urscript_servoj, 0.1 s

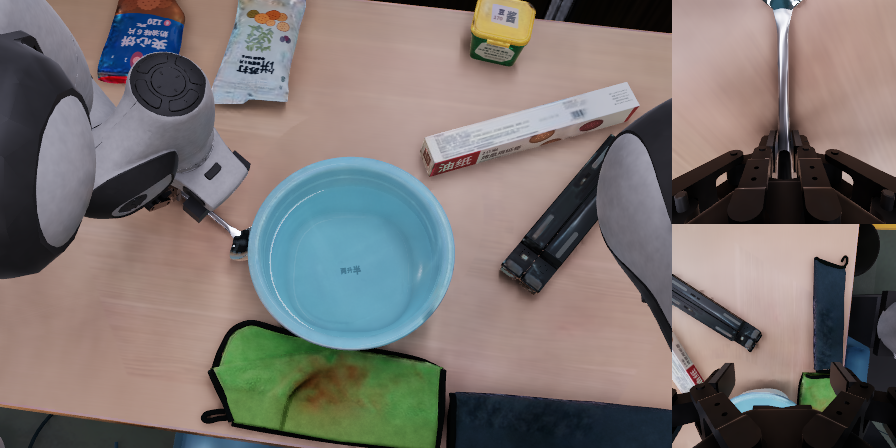R joints 1 -40 0 -154 -1 113 44, 325 -248 302, -3 -1 -100, -100 -3 3, 85. L joints -12 18 17 -148 44 171 35, 448 277 23, 12 20 -97, -87 50 0, 13. Camera 60 -1 888, 39 6 -92, 15 -99 0
servoj([0.0190, -0.6946, -0.0050, -2.6955, -0.0167, 1.9729, 0.7765]) # right
rq_move(0) # right
servoj([-0.2142, 0.3207, 0.2946, -2.5814, 0.7635, 2.9815, 0.6176]) # left
rq_move(217) # left

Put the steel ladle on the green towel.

servoj([-0.1524, 0.1496, 0.2997, -2.6998, 0.8000, 2.9730, 0.8304]) # left
rq_move(254) # left
